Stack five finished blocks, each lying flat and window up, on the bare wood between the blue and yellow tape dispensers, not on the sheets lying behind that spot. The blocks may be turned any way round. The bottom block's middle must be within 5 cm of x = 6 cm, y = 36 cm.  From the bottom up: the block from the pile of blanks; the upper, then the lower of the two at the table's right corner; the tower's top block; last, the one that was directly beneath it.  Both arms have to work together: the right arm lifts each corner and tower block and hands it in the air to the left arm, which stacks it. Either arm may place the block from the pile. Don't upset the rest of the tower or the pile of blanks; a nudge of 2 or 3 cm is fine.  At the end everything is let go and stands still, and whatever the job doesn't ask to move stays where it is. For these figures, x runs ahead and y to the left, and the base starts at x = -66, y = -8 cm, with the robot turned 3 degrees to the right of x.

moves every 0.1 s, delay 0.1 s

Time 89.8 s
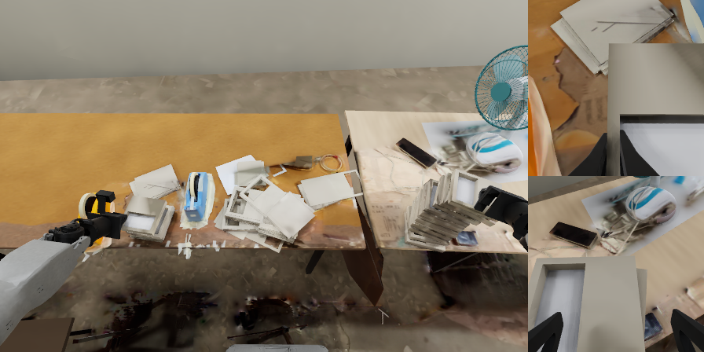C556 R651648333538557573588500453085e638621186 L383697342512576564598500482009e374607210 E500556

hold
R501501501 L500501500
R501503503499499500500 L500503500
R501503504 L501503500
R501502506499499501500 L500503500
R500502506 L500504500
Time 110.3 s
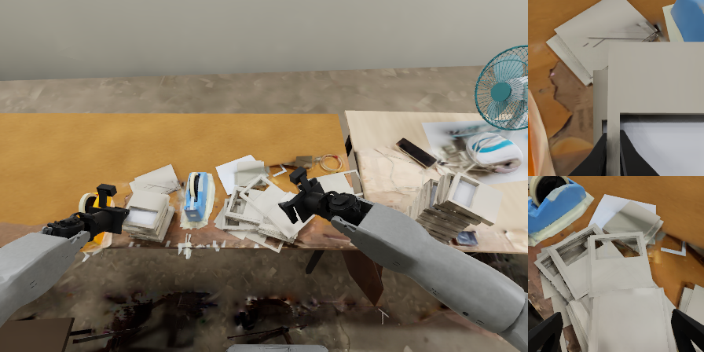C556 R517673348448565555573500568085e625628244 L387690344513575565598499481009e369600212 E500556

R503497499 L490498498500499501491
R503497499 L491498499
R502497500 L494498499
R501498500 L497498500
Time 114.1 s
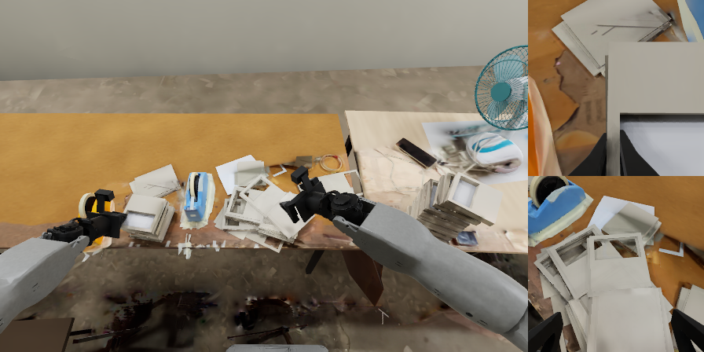C556 R518672348448565556573500568085e626628244 L383696342512576564598499483009e371602212 E500556

L501505501
L501505501
L502504501
L502503501
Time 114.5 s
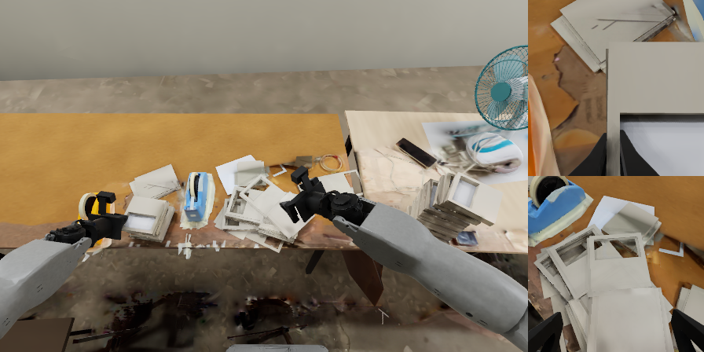C556 R518672348448565556573500568085e626628244 L382699342511576564599500483009e371604213 E500556

L503503501
L502502502
L503503502
L503503501
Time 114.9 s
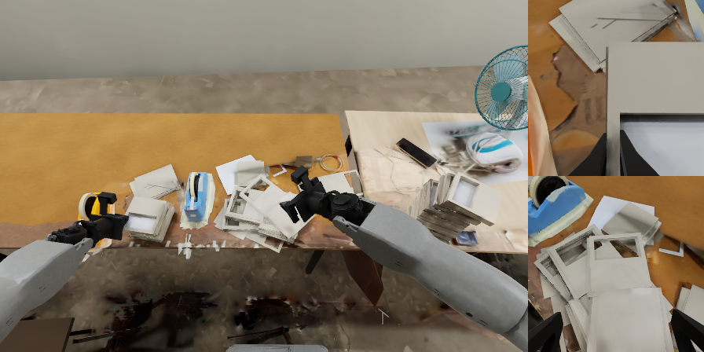C556 R518672348448565556573500568085e626628244 L382700342511576564599500483009e372605213 E500556

L503504500
L503506499
L503507498
L500500500500500500491
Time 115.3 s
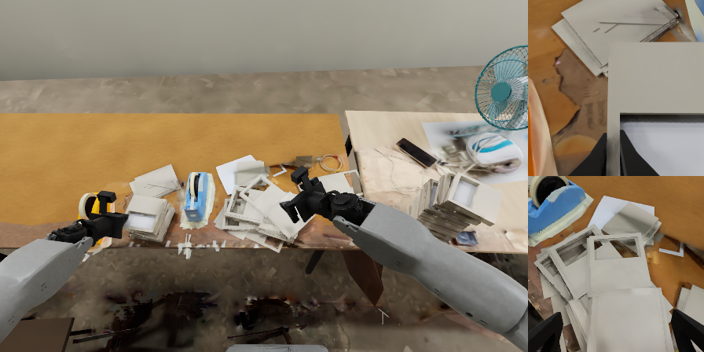C556 R518672348448565556573500568085e626628244 L382699344511575565599500483009e373605213 E500556

L500500500
hold
L501501499
L501501499500500500527
L501501499500500500527
L501501499499500500521
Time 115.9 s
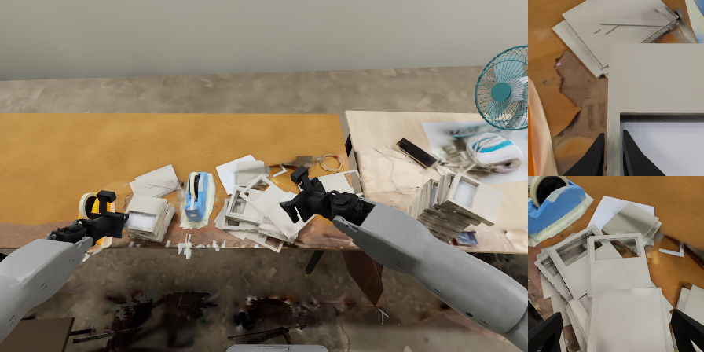C556 R518672348448565556573500568085e626628244 L382700344511574566599500483023e373605214 E500556

hold
hold
hold
hold
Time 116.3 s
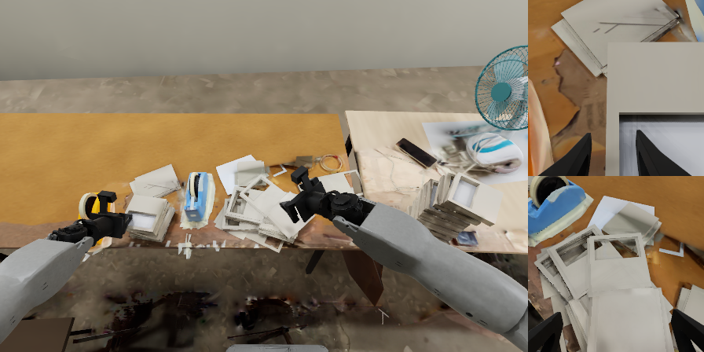C556 R518672348448565556573500568085e626628244 L382700344511575566599500483035e373605213 E500556

L500493497
L499486495
L498476490
L494471485
L493476476
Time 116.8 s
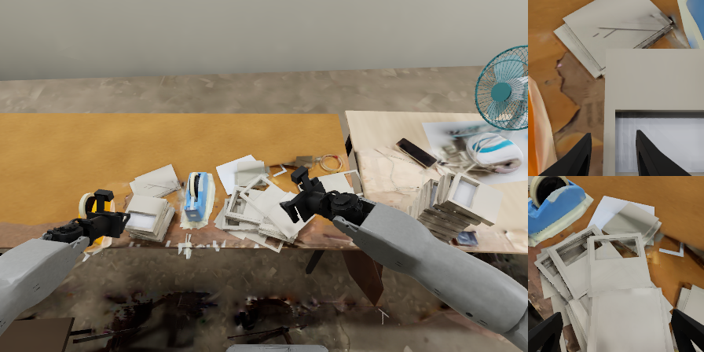C556 R518672348448565556573500568085e626628244 L382692342512574566599499483035e369599211 E500556

L493483471
L497493476
L498497478
L499495481
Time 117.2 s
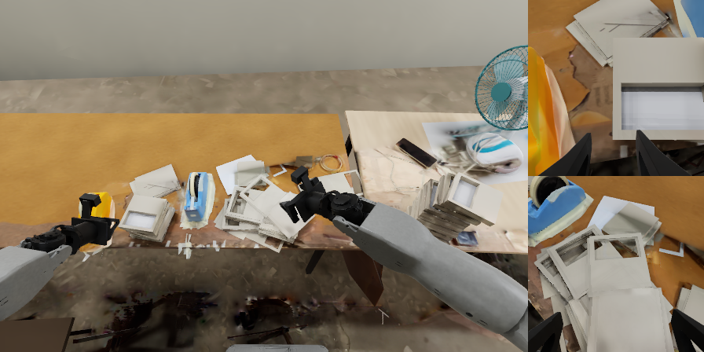C556 R518672348448565556573500568085e626628244 L380688334511575565599500483035e363589207 E500556

L498492482
L496494484e494482493
L497496487e496487494
L500498488
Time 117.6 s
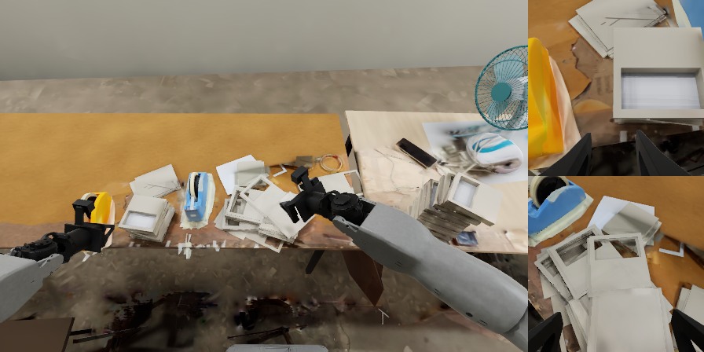C556 R518672348448565556573500568085e626628244 L378684329511574566599500484035e361582204 E500556

L501500488
L499497491
L498494493
L499494493
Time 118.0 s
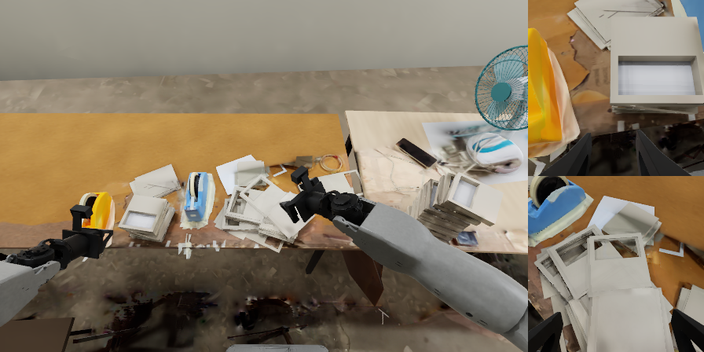C556 R518672348448565556573500568085e626628244 L379685324511575565599500483035e359579203 E500556

L499497494
L500498497
L500498500
L500497501
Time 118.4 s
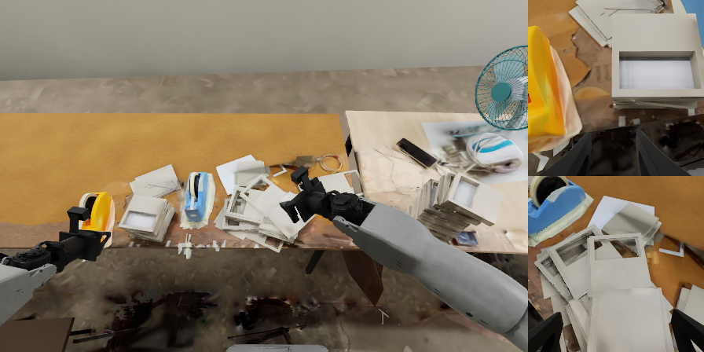C556 R518672348448565556573500568085e626628244 L378685323511575565599500483035e358576204 E500556

L500497501
L501497501
hold
hold
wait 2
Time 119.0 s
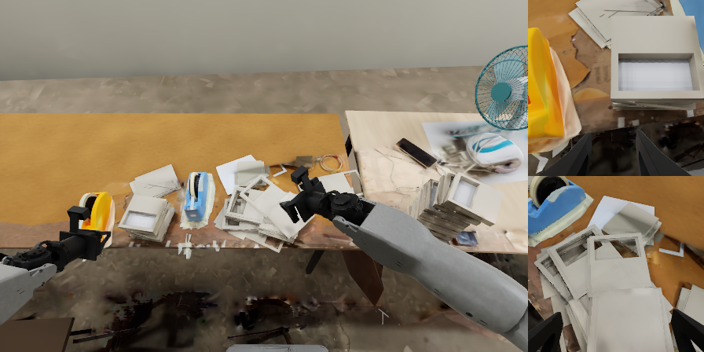C556 R518672348448565556573500568085e626628244 L379684323511575565599500483035e358576204 E500556

hold
hold
hold
hold
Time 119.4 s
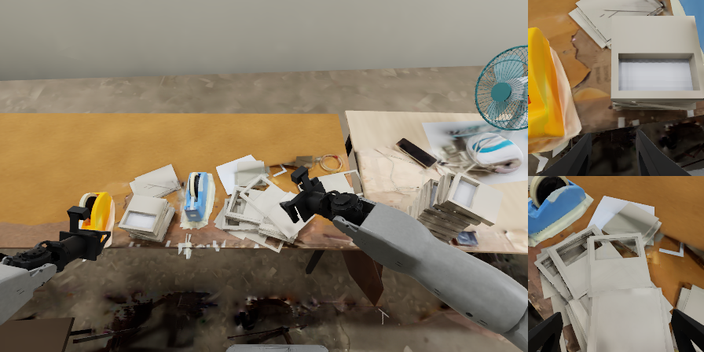C556 R518672348448565556573500568085e626628244 L379684323511575565599500483035e358576204 E500556

hold
hold
hold
hold
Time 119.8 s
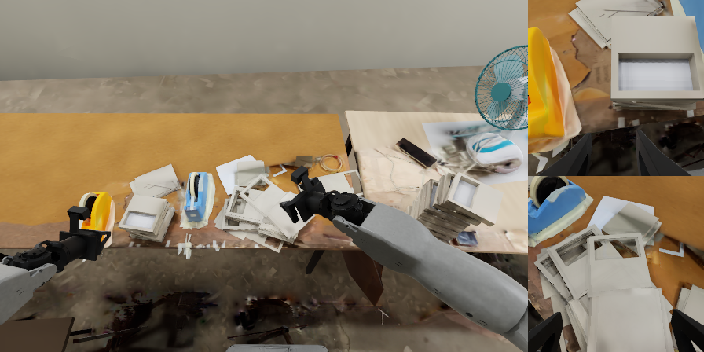C556 R518672348448565556573500568085e626628244 L379684323511575565599500483035e358576204 E500556

hold
hold
hold
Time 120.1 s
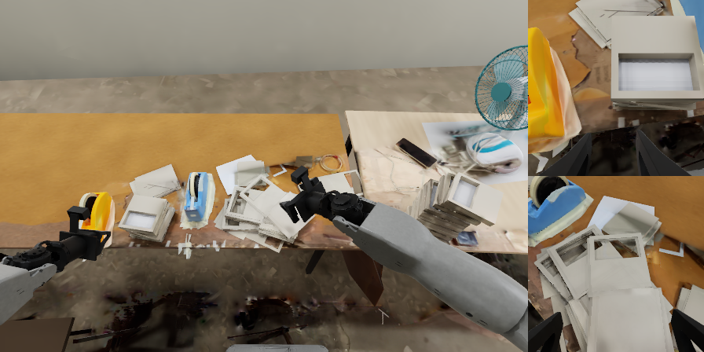C556 R518672348448565556573500568085e626628244 L379684323511575565599500483035e358576204 E500556

hold
hold
hold
hold
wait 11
done
